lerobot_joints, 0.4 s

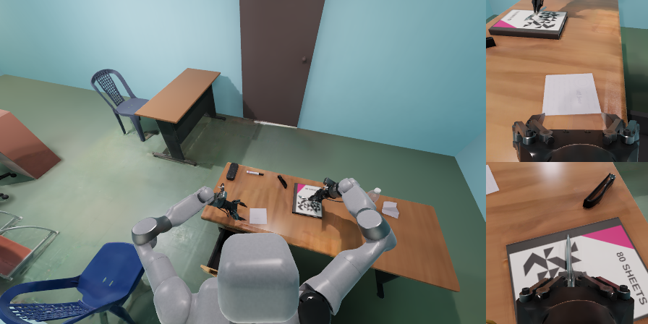R joints -134 -37 61 55 74 3 -57, 594 -417 47, 27 46 -85, 87 -50 0, 7. L joints -16 -52 66 -75 -50 6 53, 517 -15 35, -7 -76 -65, -100 9 0, 87. Camera -62 -17 1178, 66 1 -75, -2 -100 -3
{"right_j1.pos": -133.9, "right_j2.pos": -37.4, "right_j3.pos": 61.1, "right_j4.pos": 54.6, "right_j5.pos": 73.8, "right_j6.pos": 3.0, "right_j7.pos": -57.4, "right_grip.pos": 8, "left_j1.pos": -15.7, "left_j2.pos": -52.3, "left_j3.pos": 66.1, "left_j4.pos": -75.2, "left_j5.pos": -50.5, "left_j6.pos": 6.2, "left_j7.pos": 52.8, "left_grip.pos": 99}

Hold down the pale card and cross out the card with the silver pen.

{"right_j1.pos": -135.4, "right_j2.pos": -37.6, "right_j3.pos": 61.4, "right_j4.pos": 54.0, "right_j5.pos": 74.3, "right_j6.pos": 3.9, "right_j7.pos": -56.6, "right_grip.pos": 0, "left_j1.pos": -15.7, "left_j2.pos": -52.3, "left_j3.pos": 66.1, "left_j4.pos": -75.2, "left_j5.pos": -50.5, "left_j6.pos": 6.2, "left_j7.pos": 52.8, "left_grip.pos": 100}
